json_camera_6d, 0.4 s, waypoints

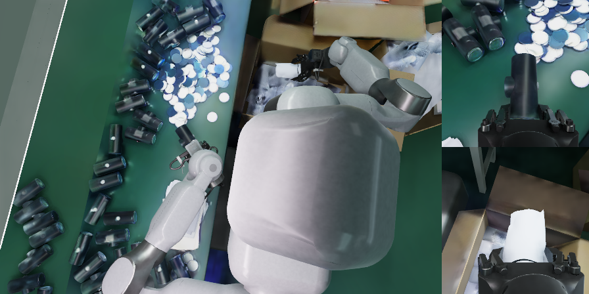R 314 -335 1357, -38 1 92, -4 -100 0, 71. L -101 2 1136, -24 -20 95, 82 -56 8, 47. Camera 1183, 0 -15 -99
{"right": {"position": [0.314, -0.335, 1.357], "rotation": [-0.923, 0.042, -0.383, -0.043, -0.999, -0.004], "gripper": 0.071}, "left": {"position": [-0.101, 0.002, 1.136], "rotation": [-0.520, -0.799, -0.301, 0.821, -0.565, 0.082], "gripper": 0.047}}

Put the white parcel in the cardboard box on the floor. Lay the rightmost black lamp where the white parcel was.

{"right": {"position": [0.348, -0.329, 1.472], "rotation": [-0.950, -0.070, -0.304, 0.104, -0.990, -0.098], "gripper": 0.031}, "left": {"position": [-0.099, 0.004, 1.160], "rotation": [-0.519, -0.801, -0.299, 0.822, -0.564, 0.082], "gripper": 0.001}}
